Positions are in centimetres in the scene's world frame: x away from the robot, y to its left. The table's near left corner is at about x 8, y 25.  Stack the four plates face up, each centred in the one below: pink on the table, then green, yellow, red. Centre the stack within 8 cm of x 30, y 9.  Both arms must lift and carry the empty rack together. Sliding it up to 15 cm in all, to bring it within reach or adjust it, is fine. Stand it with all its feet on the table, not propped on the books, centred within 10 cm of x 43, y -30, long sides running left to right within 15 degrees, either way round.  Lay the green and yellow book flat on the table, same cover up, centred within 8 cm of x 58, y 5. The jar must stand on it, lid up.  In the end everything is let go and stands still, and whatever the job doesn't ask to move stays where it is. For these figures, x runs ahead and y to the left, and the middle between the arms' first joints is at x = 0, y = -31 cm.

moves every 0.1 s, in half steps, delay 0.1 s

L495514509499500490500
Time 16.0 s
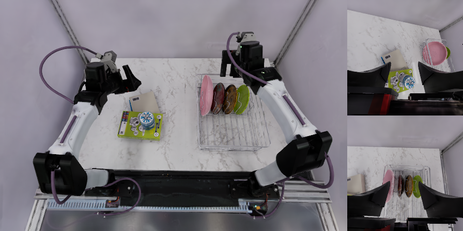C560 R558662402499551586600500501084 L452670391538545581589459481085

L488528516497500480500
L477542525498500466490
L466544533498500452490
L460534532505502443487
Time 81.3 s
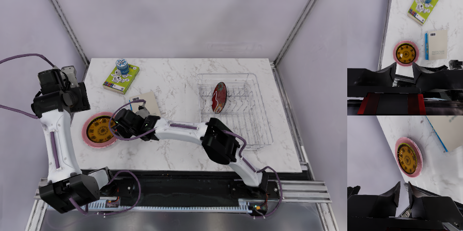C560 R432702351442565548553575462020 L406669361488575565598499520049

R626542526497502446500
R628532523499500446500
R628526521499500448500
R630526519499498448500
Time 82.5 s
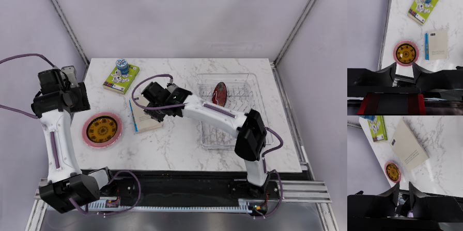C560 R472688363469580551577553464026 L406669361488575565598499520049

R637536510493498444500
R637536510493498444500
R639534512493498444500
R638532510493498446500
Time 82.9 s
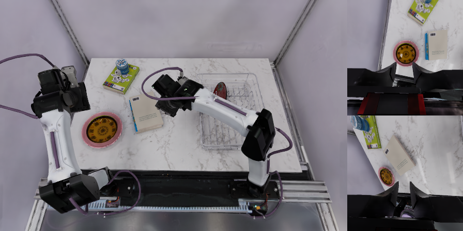C560 R486685367480583553583543464030 L406669361488575565598499520049

R638532508493498446500
R638532508491496445500
R636532508491496445500
R636532508491496445505
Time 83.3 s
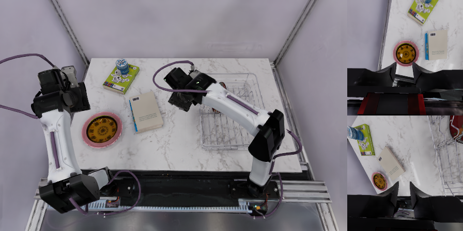C560 R501683371490583554587533464030 L406669361488575565598499520049

R636532506489498445505
R635530502489498445500
R635530502489498445500
R637532502488496443500
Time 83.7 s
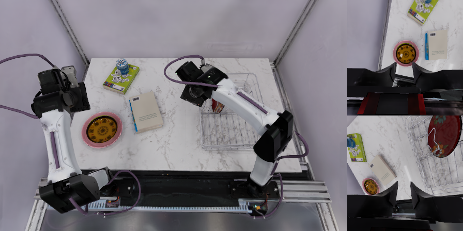C560 R516681375501583556591522464035 L406669361488575565598499520049

R637532502488496443500
R636532504489496445500
R632534505487498445500
R622534504487498449500
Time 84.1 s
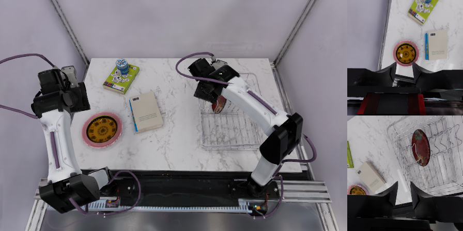C560 R531680377514581557593509465035 L406669361488575565598499520049

R597534503488498455500
R577546502487496461500
R561552506488498467500
R553556507488498471500
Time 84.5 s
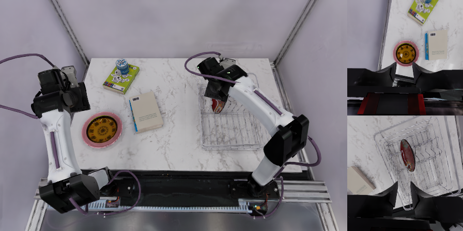C560 R542681379523579557594498465035 L406669361488575565598499520049

R547554508489500475500
R543548506489500477500
R539544503489500479500
R538544501489500479500
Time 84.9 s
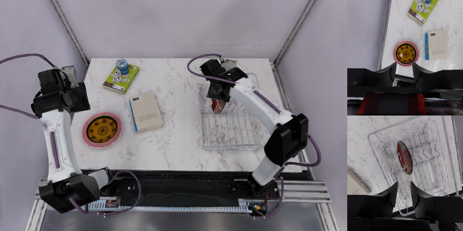C560 R546685381525578557594495466035 L406669361488575565598499520049

R538544499489500479500
R538544499489502479500
R536540497489502479500
R533536494489502479500
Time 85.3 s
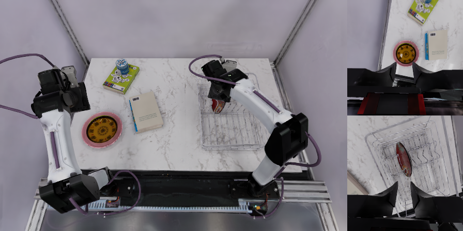C560 R547687383526578557594494466035 L406669361488575565598499520049

R531534492487502481500
R531532490487502481500
R531530488487502481500
R531532488485502482500
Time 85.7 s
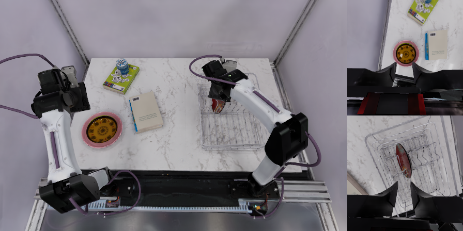C560 R548688383526577558594494466035 L406669361488575565598499520049

R527530488488502483500
R521526489488502485500
R513524490489500489500
R507520491491500493500
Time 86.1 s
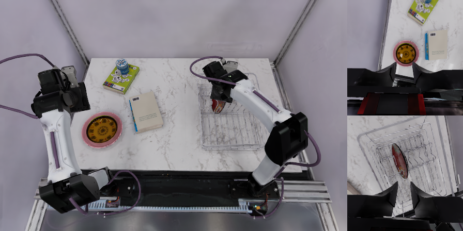C560 R551689383531577556593488465035 L406669361488575565598499520049

R501512496494500497500
R500504498
hold
R496498503
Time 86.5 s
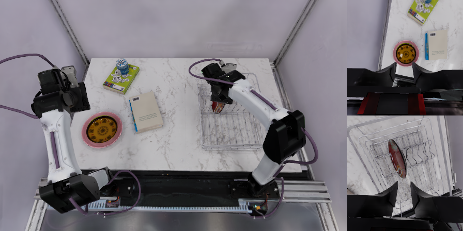C560 R552692382533578553593483466035 L406669361488575565598499520049

R496496503
R496494503
R496494503
R497494504
R496494503
R496496503
R496494503
R496496503
R496496503
R496496503
R496496503
R496496503
R503504510
R510514515502498502500
R519528524
R526544529
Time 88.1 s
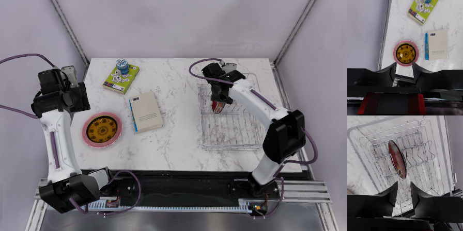C560 R552692383533578554592484465035 L406669361488575565598499520049

R526558527496494501500
R520564528496492501500
R507554519494492501500
R499542510494492501500
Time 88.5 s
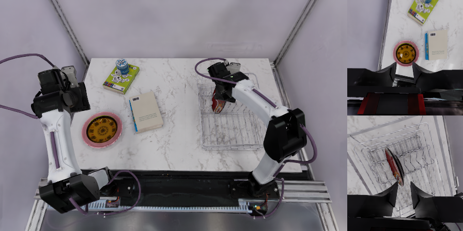C560 R557696387534577555592485464035 L406669361488575565598499520049

R494530503494492501465
R496524499494494501465
R497524494494494501477
R495526495494496503500
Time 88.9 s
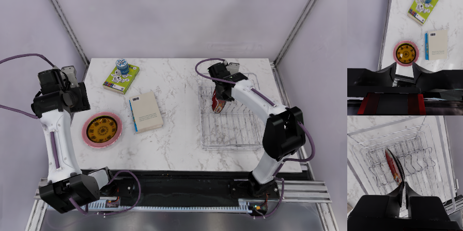C560 R557698389534576555593484466004 L406669361488575565598499520049

R495526495495496505500
R495524495495498505500
R495524493495498505496
R495524495494500503496
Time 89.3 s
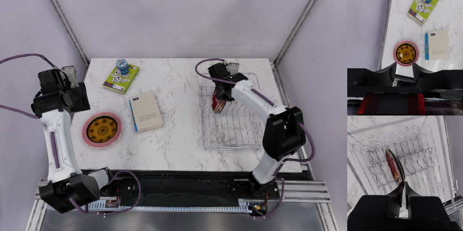C560 R557698389534576556593483467004 L406669361488575565598499520049

R499504496494500503496
R504486497495500505496
R510456499497500504496
R518424500501500504496
R525384493517506504496
R528356486533508504496
R521330479547512506497
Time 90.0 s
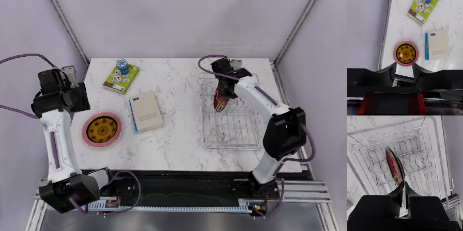C560 R560693388533578554593483467004 L406669361488575565598499520049

R518350483545512506497
R512344486551514507497
R476384489540510513497
R444416485530504516497
